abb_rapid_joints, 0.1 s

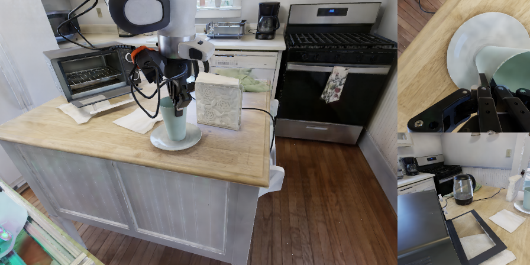R joints 4 3 -32 -136 13 137 -6, 450 -210 122, 6 11 -99, 52 84 12, 4. Camera 15 -555 408, 71 45 -55, 52 -85 -3
MoveAbsJ [4.0,2.6,-31.6,-136.1,13.5,137.3,-5.7], vmax, fine, tool0;
g_MoveTo 3.7;

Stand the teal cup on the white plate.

MoveAbsJ [3.6,2.5,-31.3,-136.9,14.3,138.5,-6.9], vmax, fine, tool0;
g_MoveTo 0.3;
